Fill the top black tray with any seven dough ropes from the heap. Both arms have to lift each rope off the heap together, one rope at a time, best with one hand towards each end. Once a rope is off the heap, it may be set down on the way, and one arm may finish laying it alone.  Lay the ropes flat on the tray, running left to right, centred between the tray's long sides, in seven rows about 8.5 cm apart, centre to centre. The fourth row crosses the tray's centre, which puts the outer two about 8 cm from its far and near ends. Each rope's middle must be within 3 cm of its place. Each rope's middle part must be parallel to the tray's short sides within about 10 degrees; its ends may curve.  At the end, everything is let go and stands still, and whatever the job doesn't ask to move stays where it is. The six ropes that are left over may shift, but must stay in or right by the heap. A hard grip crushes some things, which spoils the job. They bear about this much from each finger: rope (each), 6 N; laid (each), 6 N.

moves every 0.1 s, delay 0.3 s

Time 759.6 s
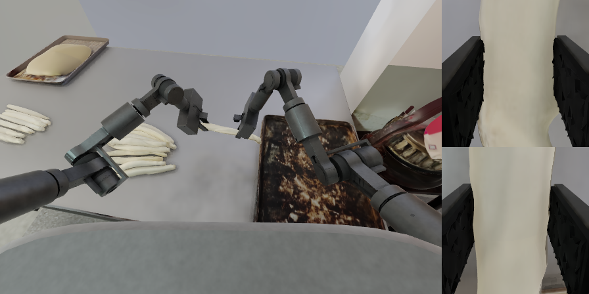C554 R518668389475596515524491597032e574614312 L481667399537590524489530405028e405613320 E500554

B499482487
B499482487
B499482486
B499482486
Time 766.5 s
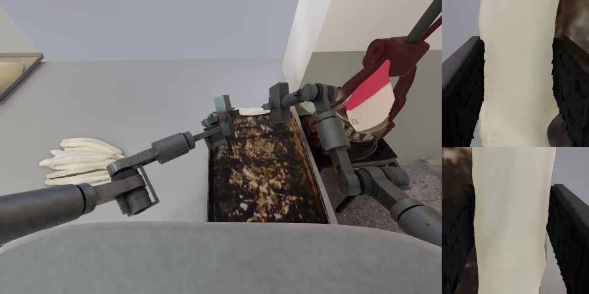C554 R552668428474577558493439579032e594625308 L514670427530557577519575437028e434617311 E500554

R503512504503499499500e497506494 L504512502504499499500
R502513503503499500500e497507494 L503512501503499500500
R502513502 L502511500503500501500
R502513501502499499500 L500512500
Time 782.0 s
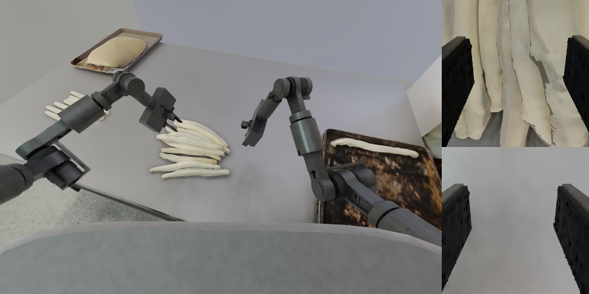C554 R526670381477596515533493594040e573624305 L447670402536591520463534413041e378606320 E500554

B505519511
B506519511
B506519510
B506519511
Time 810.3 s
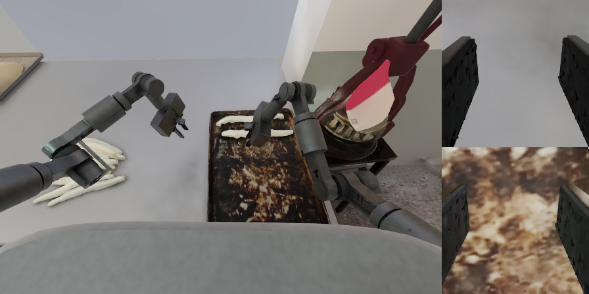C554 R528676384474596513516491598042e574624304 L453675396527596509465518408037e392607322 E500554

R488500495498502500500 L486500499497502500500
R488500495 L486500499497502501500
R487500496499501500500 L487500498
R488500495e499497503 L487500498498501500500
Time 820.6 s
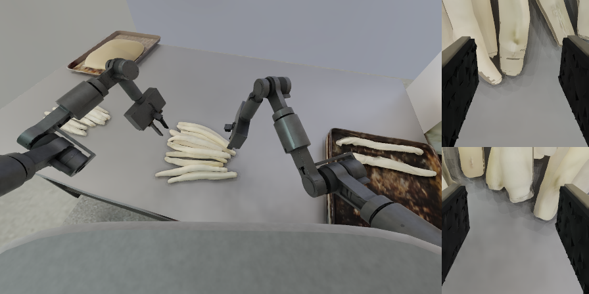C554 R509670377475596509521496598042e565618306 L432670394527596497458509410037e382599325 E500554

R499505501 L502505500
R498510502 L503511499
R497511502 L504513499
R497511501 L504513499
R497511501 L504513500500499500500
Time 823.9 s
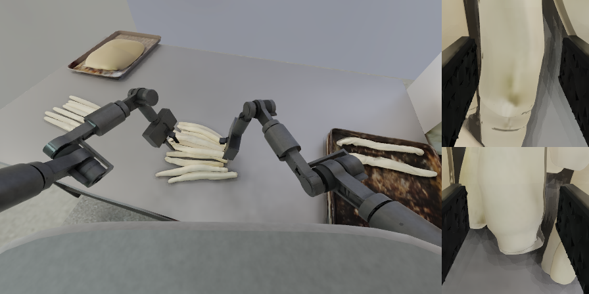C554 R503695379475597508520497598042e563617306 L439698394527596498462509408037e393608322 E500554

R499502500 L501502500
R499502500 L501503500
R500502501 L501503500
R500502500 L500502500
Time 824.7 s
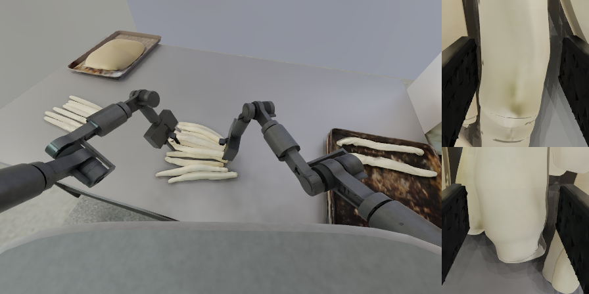C554 R503697380475597508520497598042e563617306 L440700394527596499462510408037e395608322 E500554

R499502500 L500502500
hold
R500500500500500500484 L500501500500500500486
R500500500500500500483 L500500500500500500486
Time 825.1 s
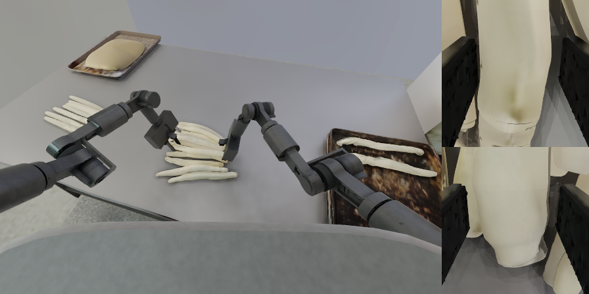C554 R503698380475597508519497598042e563616306 L440701394527596499462510408037e395608322 E500554

R500501500500500500493 L500500499499500500494
hold
hold
hold
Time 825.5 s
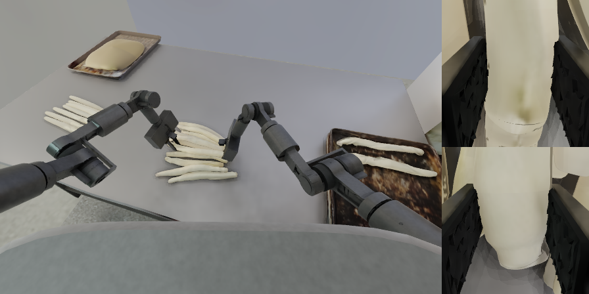C554 R503698380475597508520497598028e563616306 L440701394527596499462510408026e396607323 E500554

hold
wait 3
R499494500 L501494500
R499488500 L501488500
R499486501 L501487501
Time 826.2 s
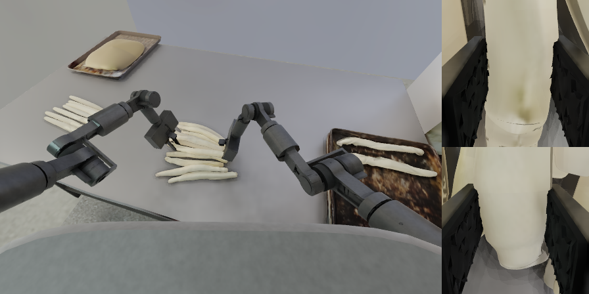C554 R503698380475597508519497598028e563616306 L440701394527596498462509408026e396607323 E500554

R499487501 L501487501
R500486501 L502486500
R500486501 L503486500
R502487501500499500500 L503487500
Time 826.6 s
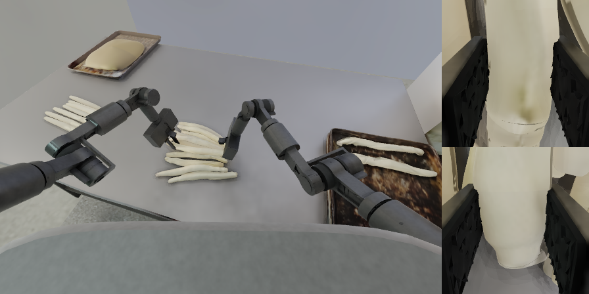C554 R503693379476597508519497598027e563616307 L440696394527596498462509408026e394607323 E500554

R503487502 L504487500501499500500
R504487502 L505487500
R505487502501499501500 L505488500
R507488502 L507488501500499500500
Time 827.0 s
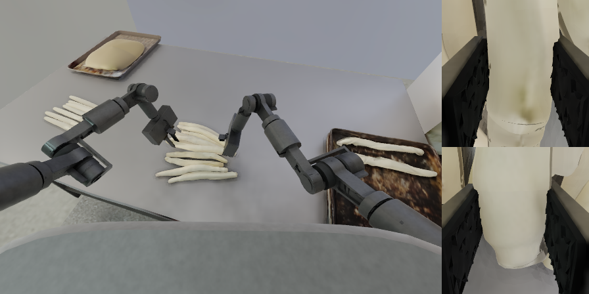C554 R504688380476597507518497598027e563616307 L441691393526596498462508408026e392607323 E500554

R508488502 L508488500
R508489502500499500500 L509488500501499500500
R508489503 L509489500501498500500
R508489503501499500500 L508489501
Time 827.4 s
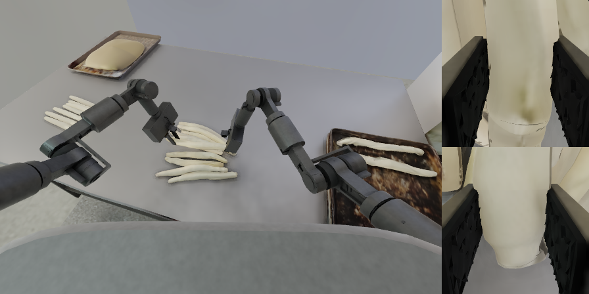C554 R506682381475597508517496598027e565616308 L444686393526596499464509407026e392607323 E500554

R508490502 L508489500
R508490502500498500500 L509489500501499500500
R508489503 L509489501
R508489503 L509489501500499499500
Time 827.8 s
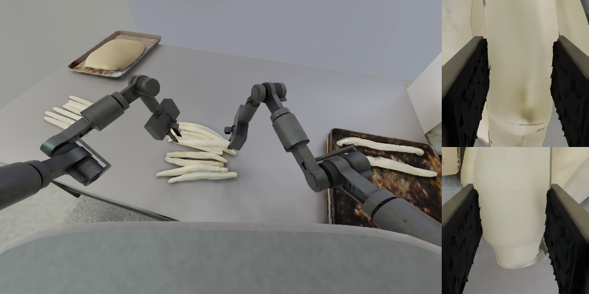C554 R510678382475597509516495599027e567616309 L447681393526597500465509407026e392606323 E500554

R508489502501499501500 L509489500
R508489502 L509489500501499500500
R508489503 L509488500
R508489502500499500500 L509489501
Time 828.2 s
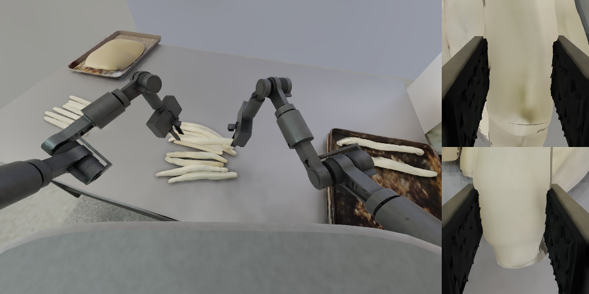C554 R513673382475596508514495599027e570615310 L450677393526596500467510406026e394605324 E500554

R508489502 L509489501500499500500
R505494502 L506493501
R501498501 L502498501
hold
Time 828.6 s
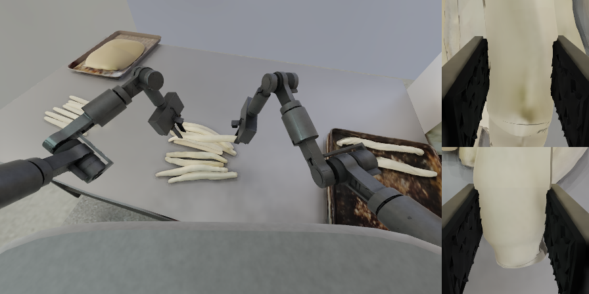C554 R517669383475596508513495599027e572615311 L454672393526597501468510406026e395604324 E500554

hold
B498496496
B497492493
B496487490
B495483489
B495482487
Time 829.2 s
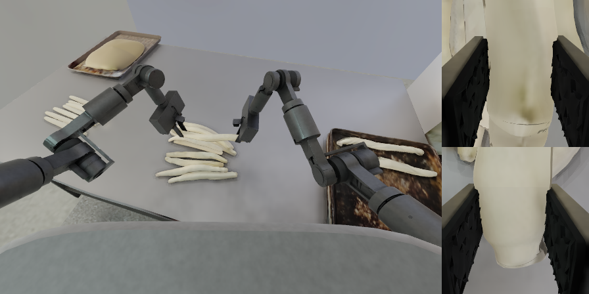C554 R517669383475596508513495599027e573615311 L454672393526597501468510406026e396604325 E500554

B495481486
B496481487
B496481487
B496481486
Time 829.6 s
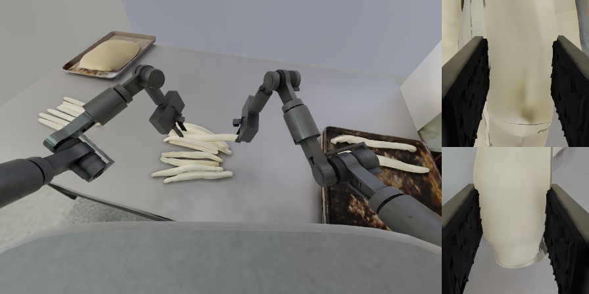C554 R517669383475596508513495599027e572615311 L454672393526597501468510406026e395603325 E500554

B496481486
B496481486
B496481486
B497481487
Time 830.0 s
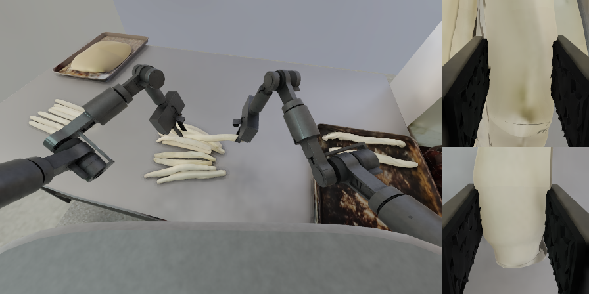C554 R517669383475596508513495599027e572615311 L454672393526597501468510406026e395603325 E500554

B497481486
B498481487
B498481486
B498481486
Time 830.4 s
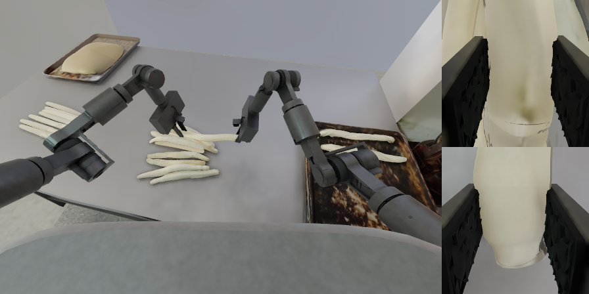C554 R517669383475596508513495599027e572615311 L454672393526597501468510406026e395603325 E500554

B498481486
B497481486
B497481486
B497481486
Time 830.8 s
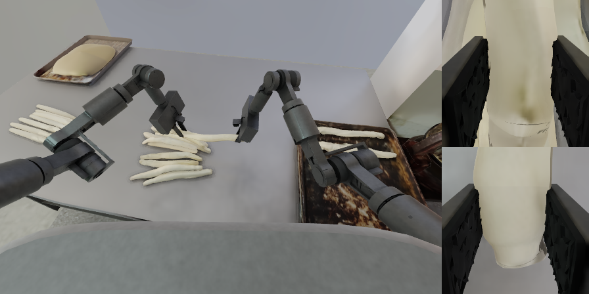C554 R517669383475596508513495599027e572615311 L454672393526597501468510406026e395603325 E500554

B498481486
B498481487
B498481487
B499481487
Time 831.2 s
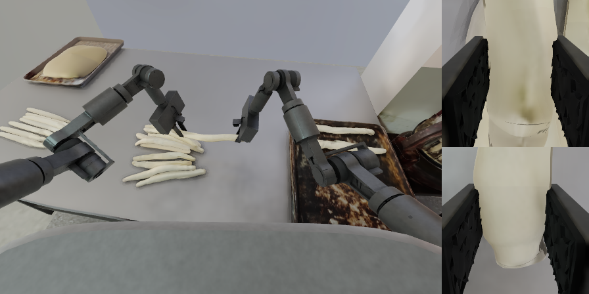C554 R517669383475596508513495599027e572615311 L454672393526597501468510406026e395603325 E500554

B499481486
B499481486
B499481486
B499481486
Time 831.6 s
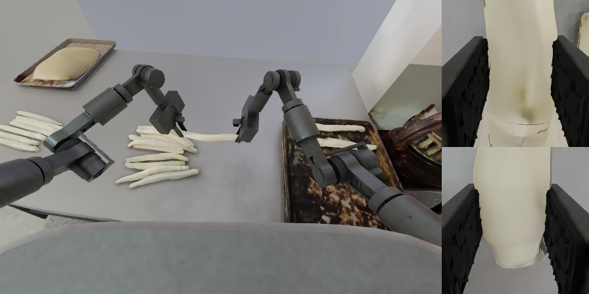C554 R517669383475596508513495599027e572615311 L454672393526597501468510406026e395603325 E500554

B499481486
B499481486
B499481487
B499481487
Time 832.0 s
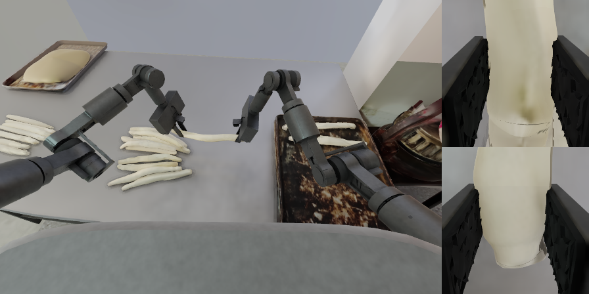C554 R517669383475596508513495599027e572615311 L454672393526597501468510406026e395603325 E500554

B500481487
B500481486
B500481486
B500481486
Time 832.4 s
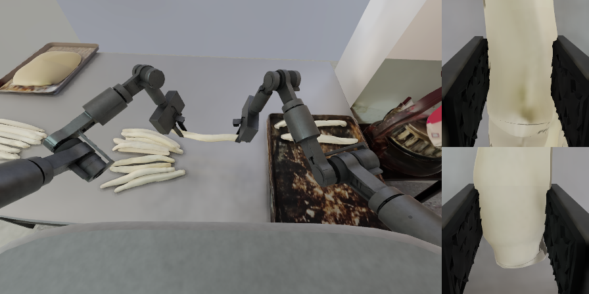C554 R517669383475596508513495599027e572615311 L454672393526597501468510406026e395603325 E500554

B500481486
B500481486
B501481486
B501481487
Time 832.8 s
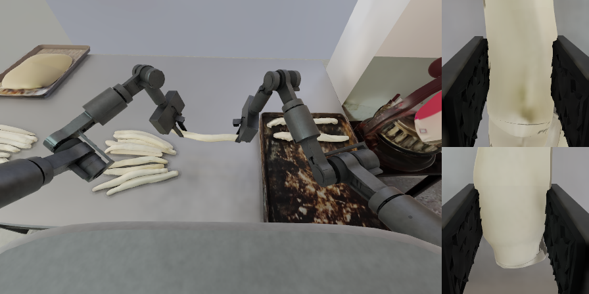C554 R517669383475596508513495599027e572615311 L454672393526597501468510406026e395603325 E500554

B501480487
B500480487
B500480487
B501481486
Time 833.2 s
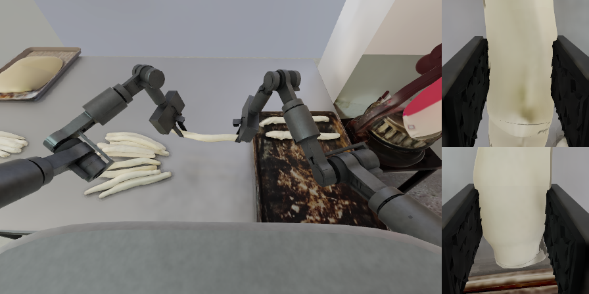C554 R517669383475596508513495599027e572615311 L454672393526597501468510406026e395603325 E500554

B501481486
B501481486
B501481486
B502481486
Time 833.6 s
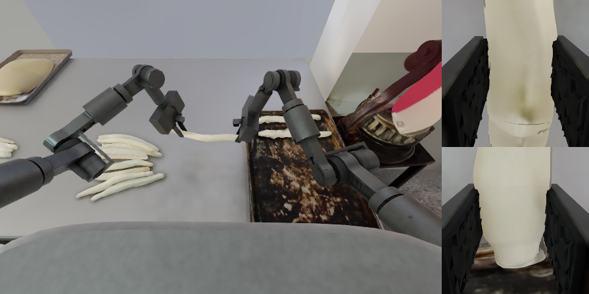C554 R517669383475596508513495599027e572615311 L454672393526597501468510406026e395603325 E500554

B502481486
B502481487
B502481487
B502481486
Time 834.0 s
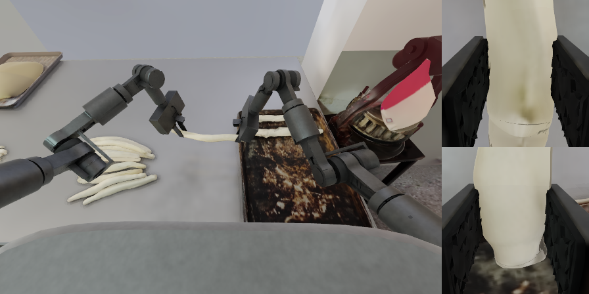C554 R517669383475596508513495599027e572615311 L454672393526597501468510406026e395603325 E500554

B502481486
B502481486
B502481486
B502481487
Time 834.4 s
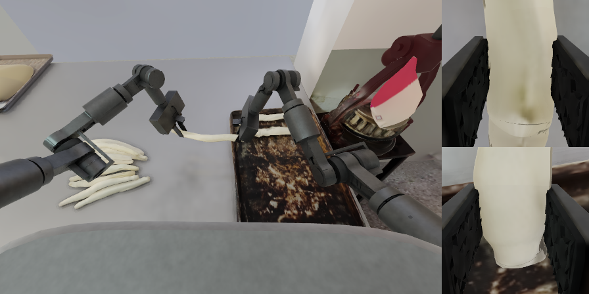C554 R517669383475596508513495599027e572615311 L454672393526597501468510406026e395603325 E500554

B503481487
B503481487
B503481486
B503481486
